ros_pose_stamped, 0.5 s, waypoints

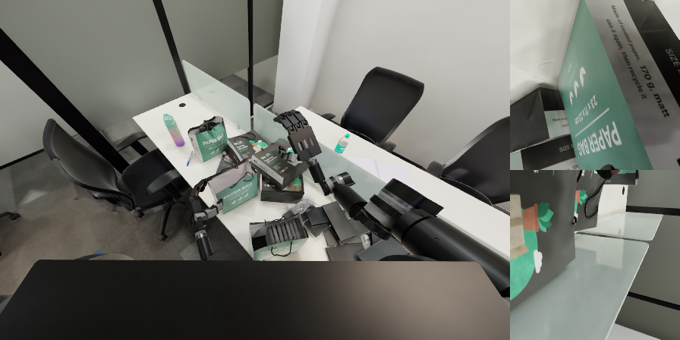R 757 -138 328, 28 96 -6, 93 -25 28, 102, tips -35 86 166, 27 195 216, 24 223 192, 24 241 160. L 502 186 174, 72 -42 55, -68 -33 65, 115, tips -33 -92 164, 46 -216 211, 43 -242 186, 41 -260 153. Base. Camera 113 1 948, 59 0 -81, 0 -100 0
right_pose: {position: {x: 0.7574, y: -0.1382, z: 0.3278}, orientation: {x: -0.515, y: -0.516, z: -0.601, w: 0.327}}
right_gripper: {position: 0.1023}
right_thumb: {thumb_x: -0.0346, thumb_y: 0.0863, thumb_z: 0.1658}
right_index: {index_x: 0.0272, index_y: 0.1955, index_z: 0.2155}
right_middle: {middle_x: 0.0243, middle_y: 0.2229, middle_z: 0.1921}
right_ring: {ring_x: 0.0237, ring_y: 0.2408, ring_z: 0.1604}
left_pose: {position: {x: 0.5017, y: 0.1862, z: 0.1745}, orientation: {x: 0.466, y: 0.088, z: 0.669, w: 0.573}}
left_gripper: {position: 0.1146}
left_thumb: {thumb_x: -0.0328, thumb_y: -0.0920, thumb_z: 0.1635}
left_index: {index_x: 0.0458, index_y: -0.2161, index_z: 0.2110}
left_middle: {middle_x: 0.0433, middle_y: -0.2424, middle_z: 0.1856}
left_ring: {ring_x: 0.0413, ring_y: -0.2596, ring_z: 0.1527}
base: {forward: 0.0000, left: 0.0000, turn_left: 0.000}

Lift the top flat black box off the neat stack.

right_pose: {position: {x: 0.7576, y: -0.1385, z: 0.3279}, orientation: {x: -0.516, y: -0.516, z: -0.601, w: 0.327}}
right_thumb: {thumb_x: -0.0351, thumb_y: 0.0859, thumb_z: 0.1662}
right_middle: {middle_x: 0.0245, middle_y: 0.2230, middle_z: 0.1922}
right_ring: {ring_x: 0.0240, ring_y: 0.2410, ring_z: 0.1605}
left_pose: {position: {x: 0.4676, y: 0.2257, z: 0.2241}, orientation: {x: 0.466, y: 0.091, z: 0.668, w: 0.572}}
left_gripper: {position: 0.1147}
left_thumb: {thumb_x: -0.0332, thumb_y: -0.0921, thumb_z: 0.1629}
left_middle: {middle_x: 0.0430, middle_y: -0.2423, middle_z: 0.1855}
left_ring: {ring_x: 0.0415, ring_y: -0.2597, ring_z: 0.1528}
base: {forward: 0.0000, left: 0.0000, turn_left: 0.002}
